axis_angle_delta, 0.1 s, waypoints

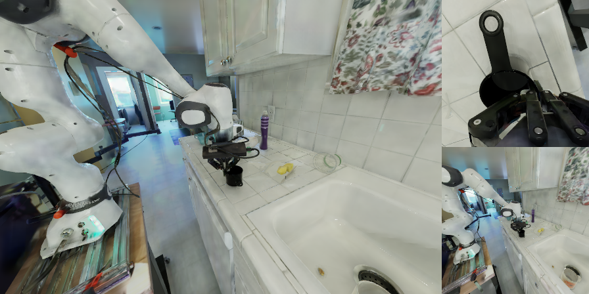R 474 -174 258, 11 11 -99, -84 54 -3, 5. Camera 215 -601 585, 46 80 -38, 85 -52 -7

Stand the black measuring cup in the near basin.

position: -0.1 0.1 -0.1; rotation: -0.96 -0.28 0.04 1.3; gripper: 0.0
